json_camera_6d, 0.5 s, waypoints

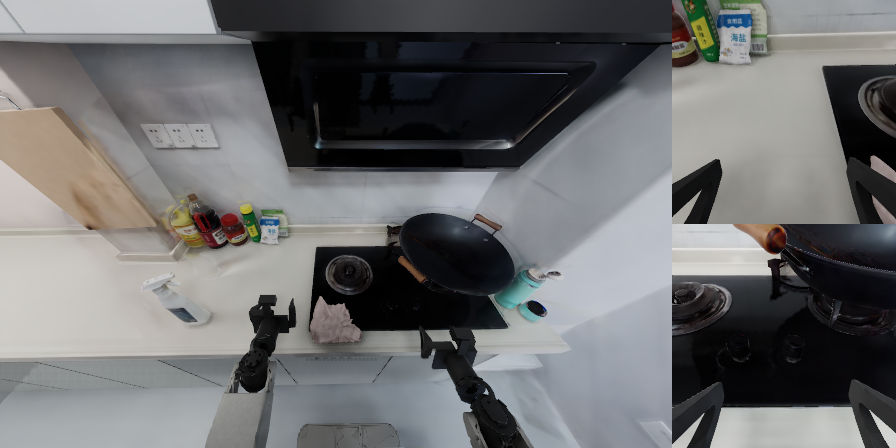R 304 320 567, -1 -35 94, 100 -1 0, 89. L -193 264 633, -2 -35 93, 100 1 3, 89. Base. Camera 756, 0 -74 -67
{"right": {"position": [0.304, 0.320, 0.567], "rotation": [-0.006, -0.937, -0.348, 1.000, -0.008, 0.004], "gripper": 0.089}, "left": {"position": [-0.193, 0.264, 0.633], "rotation": [0.018, -0.935, -0.354, 1.000, 0.009, 0.027], "gripper": 0.089}, "base": [0.000, 0.000, 0.000]}

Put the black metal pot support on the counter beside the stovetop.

{"right": {"position": [0.304, 0.320, 0.568], "rotation": [-0.005, -0.937, -0.349, 1.000, -0.007, 0.004], "gripper": 0.089}, "left": {"position": [-0.193, 0.264, 0.633], "rotation": [0.018, -0.936, -0.353, 1.000, 0.009, 0.027], "gripper": 0.090}, "base": [0.026, -0.001, -0.001]}
